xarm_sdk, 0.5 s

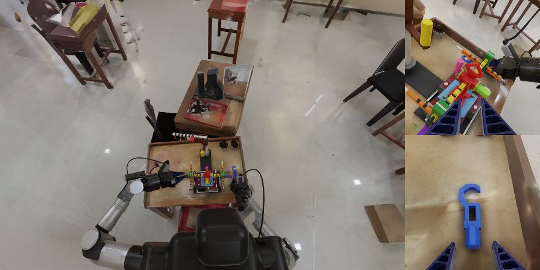R 441 -214 19, 84 4 -55, 4 -100 -1, 41. L 400 130 283, 35 -86 -38, -80 -48 36, 22. Camera 51 19 1338, 50 -1 -87, -4 -100 -2
right.set_servo_cartesian([441.1, -213.7, 19.5, -179.4, -56.8, 1.7])
right.set_gripper_position(335)
left.set_servo_cartesian([399.6, 130.1, 282.7, 137.0, -58.6, -20.5])
left.set_gripper_position(185)

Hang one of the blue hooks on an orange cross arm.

right.set_servo_cartesian([449.5, -213.6, 12.9, -179.4, -56.9, 1.7])
right.set_gripper_position(292)
left.set_servo_cartesian([399.5, 130.3, 282.7, 136.9, -58.5, -20.4])
